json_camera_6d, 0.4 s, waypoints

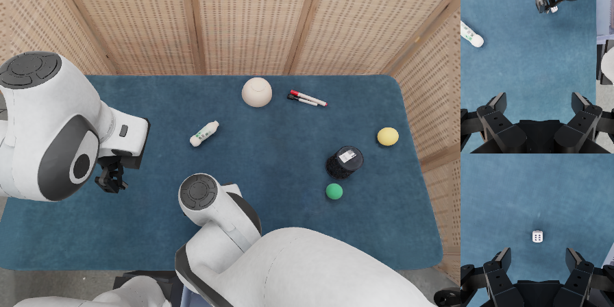R -56 188 775, 0 37 93, 30 89 -35, 70. L -233 29 604, -1 39 92, -11 91 -39, 85. Camera 873, 0 -35 -94
{"right": {"position": [-0.056, 0.188, 0.775], "rotation": [0.953, -0.282, 0.110, 0.303, 0.886, -0.351], "gripper": 0.070}, "left": {"position": [-0.233, 0.029, 0.604], "rotation": [0.993, 0.109, -0.036, -0.115, 0.914, -0.388], "gripper": 0.085}}

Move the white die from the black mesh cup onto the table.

{"right": {"position": [-0.049, 0.163, 0.711], "rotation": [0.950, -0.289, 0.115, 0.311, 0.891, -0.332], "gripper": 0.085}, "left": {"position": [-0.233, 0.029, 0.604], "rotation": [0.993, 0.109, -0.036, -0.115, 0.914, -0.388], "gripper": 0.085}}
